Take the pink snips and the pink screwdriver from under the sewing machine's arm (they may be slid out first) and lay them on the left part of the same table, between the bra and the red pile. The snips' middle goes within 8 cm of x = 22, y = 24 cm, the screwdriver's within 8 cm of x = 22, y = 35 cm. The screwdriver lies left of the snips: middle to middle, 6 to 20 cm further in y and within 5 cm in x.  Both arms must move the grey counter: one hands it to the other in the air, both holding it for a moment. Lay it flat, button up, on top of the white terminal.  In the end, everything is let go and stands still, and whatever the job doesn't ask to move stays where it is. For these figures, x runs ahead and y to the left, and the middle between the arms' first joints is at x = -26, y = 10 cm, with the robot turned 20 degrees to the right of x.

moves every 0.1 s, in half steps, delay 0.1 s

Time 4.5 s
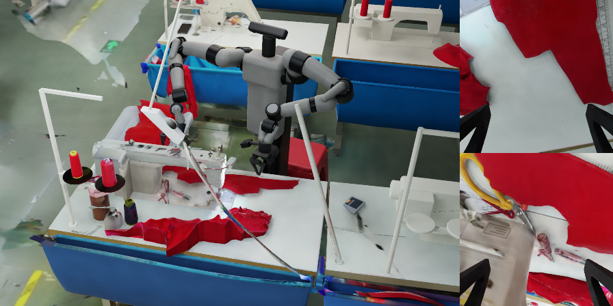C536 R433878772474586456596523487089e441794867 L534870730499600496554504584089e610784748

R497512488499498503460 L526488495500498496500
R499524472498498504460 L547476491496494491500
R500534467496498505477 L563470491496492486500
R500530471495498503493 L554472492495494489500e513446532
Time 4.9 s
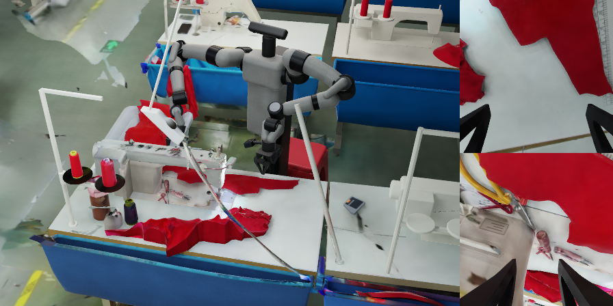C536 R433880768473585454596525489036e441799865 L540867730503600495552503585089e612780751

R500528471498498504500 L556470488495494489500e514444536
R496532467499498506500e502538473 L558462479494492490500
R500534462496498505500e503538472 L562458474491492489500
R501528464496498505500 L570466483494492487500
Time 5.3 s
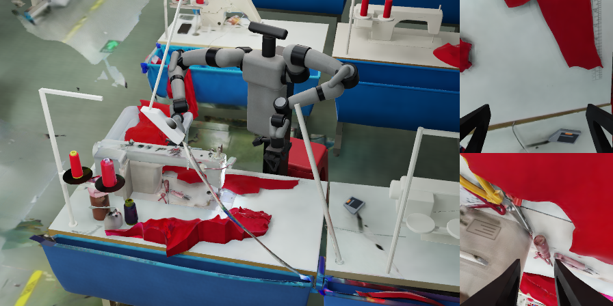C536 R433887763471583453596528490032e441808861 L552862727511599492548502588089e616771758

R494516457493498507500 L568468492497492488500
R496522464494498506500 L562464489495492489500
R501516480 L539478494497496492500e506474532
R505512490 L531482497498498494500e501478528
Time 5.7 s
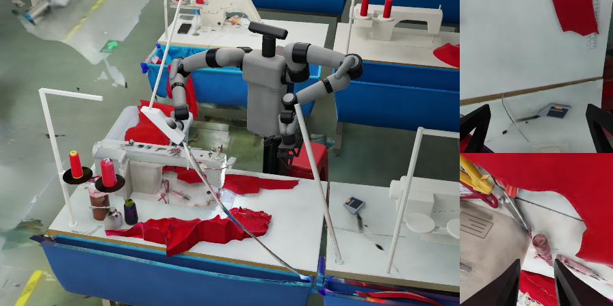C536 R431890756467580449594533490032e442814857 L565856725520597490543500590089e621766766

R505510492e499490487 L529476486496498493500
R502510492e497486485 L527472483494496494500
R498500489498498501500 L531484492498496494500
R491490482495500503500 L527490497500496496500
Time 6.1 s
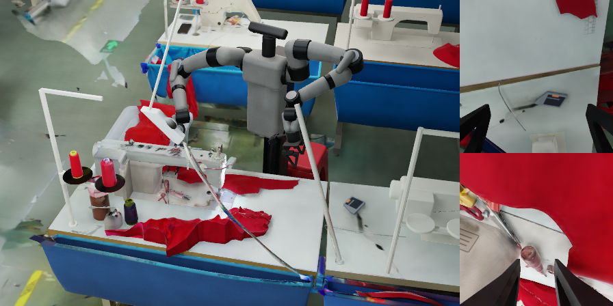C536 R433894756468581450594532492032e442815855 L570853724524596489541500591089e622763771

R500502493 L520488494
R500502496 L519492497500498496500
Re496482491 L518494498
Re496478491 L515494497
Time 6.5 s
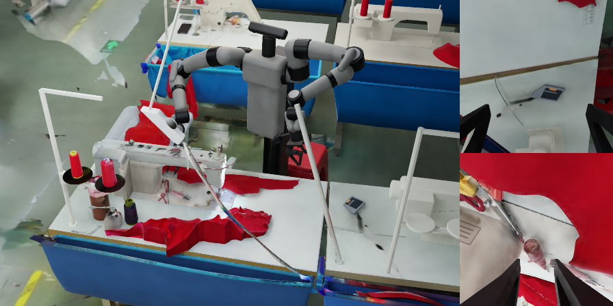C536 R432894754468580449594532491032e442814854 L573851724527596489540499592089e623762774

R495494496 L514494496499498498500
R491492494 L517494496498496497500e496490512
L513496499e495490510
R503504501 L502488492
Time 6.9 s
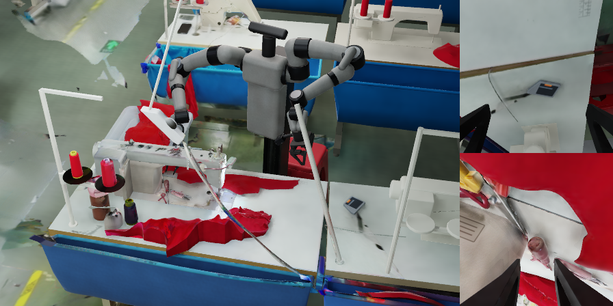C536 R431893754467579449594533491032e441812853 L578851724529595491537497593089e623761776

Re498486494 L490488488496504500500
Re498486494 L495498496
R496496498 L496498498
R497496499
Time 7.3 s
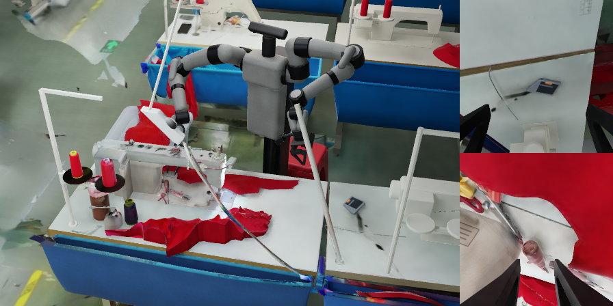C536 R432894754468580449594532492032e441811853 L577850724529595490538498593089e623761776

R501500502
hold
hold
hold
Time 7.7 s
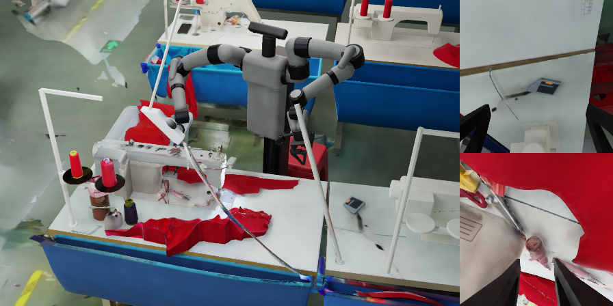C536 R432893753468579449594533491032e441811853 L577850723529595489538498592089e623761776

R499504503
hold
hold
hold
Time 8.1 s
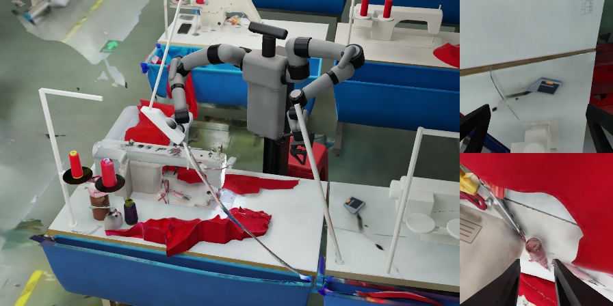C536 R432893754468580449594533491032e441811852 L577850723529595489538499592089e623761776

hold
R498504494500500500494 L507504500499496503500
R494510487500500500494 L512508500499494506500
R492520477 L525518498498486511500
R492524469 L538526500498480516500
R495522470e502504463 L553536501497472518500
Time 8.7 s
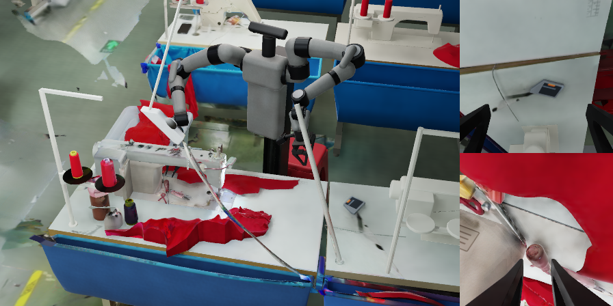C536 R430896751467580449594533490026e441813850 L579851722525596488534503594089e624761778

R498518475e502494466 L559538503497468521500
R498506475 L563540502497466521500
R497500473 L565540501497466521500
R503506482 L562540501496468524500
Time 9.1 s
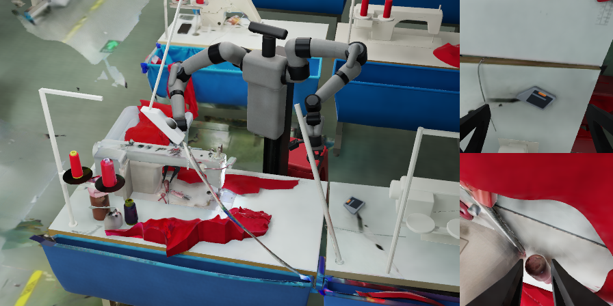C536 R428900748467580450594533490026e442813844 L589858721513599488513510599089e628762785

R502506489e500484478 L563540502496468524500
R503502491e499474479 L565542506498466523500
R500498493 L564542507497466521500
R503494491497498499489 L563542505497466521500
